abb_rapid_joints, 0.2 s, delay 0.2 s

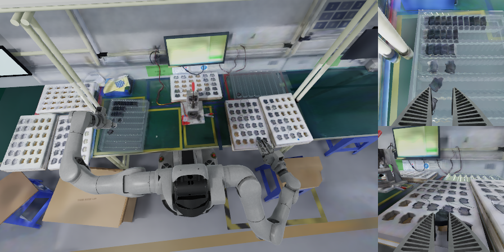R joints -137 -14 47 -100 32 9 53, 302 -501 74, 93 21 -29, 22 -98 0, 25. L joints 71 82 7 -93 -77 75 -6, 503 510 91, 37 -5 -93, -10 -99 1, 41. Camera -167 9 1290, 46 -3 -89, -8 -100 -1
T_ROB_R: MoveAbsJ [-137.5,-14.2,47.0,-100.4,32.4,9.4,53.5], vmax, fine, tool0;
T_ROB_R: g_MoveTo 25.1;
T_ROB_L: MoveAbsJ [71.2,81.9,6.9,-92.9,-77.0,74.7,-6.3], vmax, fine, tool0;
T_ROB_L: g_MoveTo 40.9;

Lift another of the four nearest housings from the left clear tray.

T_ROB_R: MoveAbsJ [-136.7,-14.7,47.0,-98.9,32.4,9.9,54.0], vmax, fine, tool0;
T_ROB_R: g_MoveTo 19.6;
T_ROB_L: MoveAbsJ [59.5,81.8,19.5,-88.8,-65.4,78.3,-18.1], vmax, fine, tool0;
T_ROB_L: g_MoveTo 42.3;
